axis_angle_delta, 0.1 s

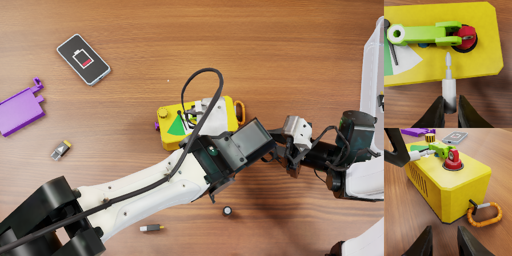R 271 -124 59, 37 89 -27, 92 -39 0, 21. L 256 -21 90, 50 -3 -86, 10 -99 9, 10. Camera 19 35 906, 31 -2 -95, -1 -100 1

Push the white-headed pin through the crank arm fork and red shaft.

right position: 0.0 0.0 0.0; gripper: 2.0
left position: 0.7 -0.7 -0.2; rotation: -0.37 -0.17 0.91 1.4; gripper: 0.0
